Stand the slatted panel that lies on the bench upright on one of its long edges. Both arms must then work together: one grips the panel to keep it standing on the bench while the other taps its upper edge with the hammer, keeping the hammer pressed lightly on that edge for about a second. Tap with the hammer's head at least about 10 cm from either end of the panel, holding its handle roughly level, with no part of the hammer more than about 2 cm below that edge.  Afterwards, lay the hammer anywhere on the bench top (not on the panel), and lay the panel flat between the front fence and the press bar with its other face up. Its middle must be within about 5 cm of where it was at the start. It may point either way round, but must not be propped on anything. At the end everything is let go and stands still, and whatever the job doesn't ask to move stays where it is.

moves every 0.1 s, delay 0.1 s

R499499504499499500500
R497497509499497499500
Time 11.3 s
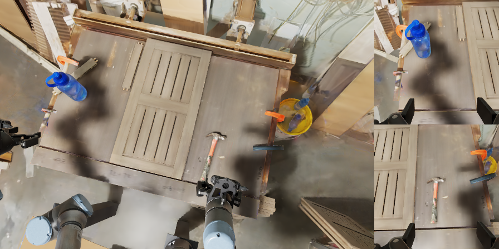C575 R531730258512588545597499475088 L355728304512587547597499477087

R493494522497493498500
R488490534496489497500
R480489553493483495500
R473488569491478494500
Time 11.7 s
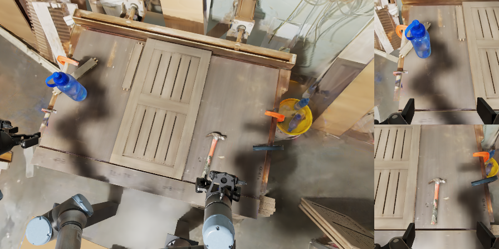C575 R529728264511589544598497482088 L355728304512587547597499477087

R465491585489474492495
R459495596488470492495
R454504602488468492493
R450512605488467492490
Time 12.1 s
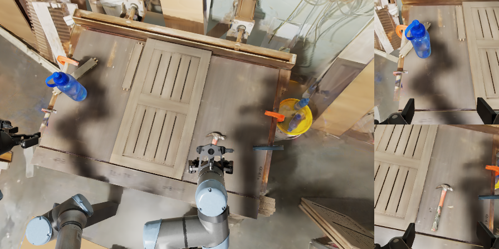C575 R521726284508592538599490504084 L355728304512587547597499477087

R447522605488467493495
R445531603488467493500
R444541600489467493500
R443549596489468494500
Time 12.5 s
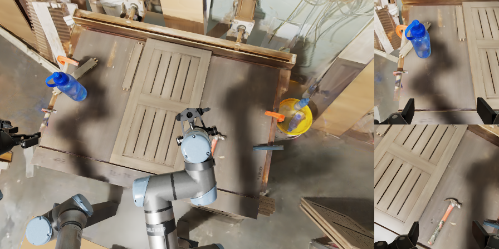C575 R508731309505595530593485532078 L355728304512587547597499477087

R442557591490468494500
R441564586490469495500
R441571580490470496495
R442576576490471496495
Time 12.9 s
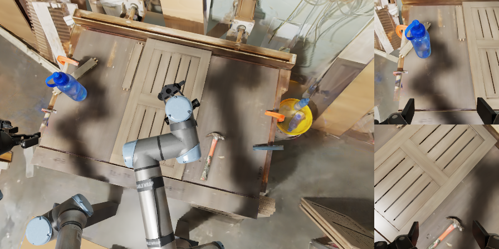C575 R495745331503598522581485557079 L355728304512587547597499477087

R442582570491472497494
R443587566491472497490
R444591560492473497500
R444595555492473498500
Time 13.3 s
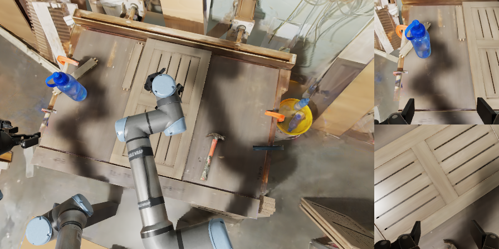C575 R481765348501599515565488575073 L355728304512587547597499477087

R445598549492474498500
R446601545492474498500
R449600539492475499500
R451599535493477499500
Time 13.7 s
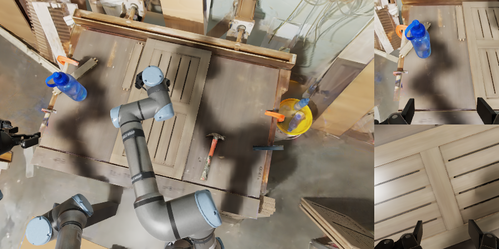C575 R468788359500600508547493588069 L355728304512587547597499477087

R457591528494479499500
R461584523494481499500
R468571517495484500500
R473560513496487500500
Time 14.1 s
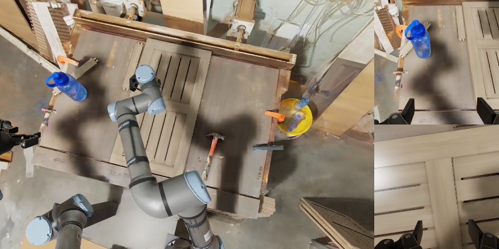C575 R458810366500600503531497595069 L355728304512587547597499477087

R480545509497490500500
R485534507498493500500
R490522505499496500500
R493513503
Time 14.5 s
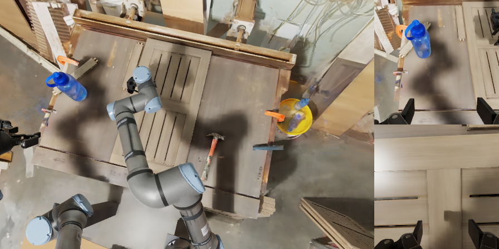C575 R454820368500600500524500597069 L355728304512587547597499477087

R496507502
R497504501
R498502501
R498501501
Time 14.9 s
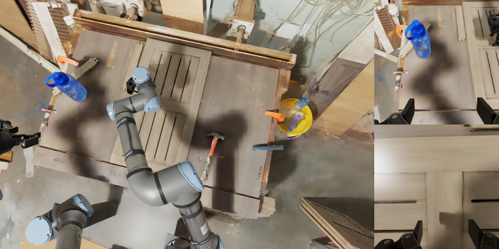C575 R453822368500600500523500597069 L355728304512587547597499477087

hold
hold
hold
hold
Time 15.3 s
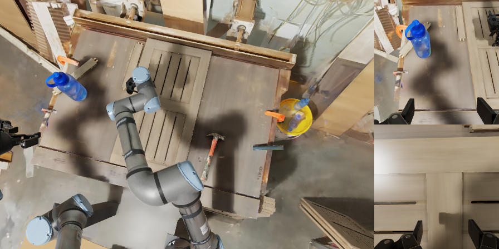C575 R452822368500600500523500597069 L355728304512587547597499477087

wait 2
R498501500
R495502501
R488505502
R481507504
R473511506
R468515507
R472519506
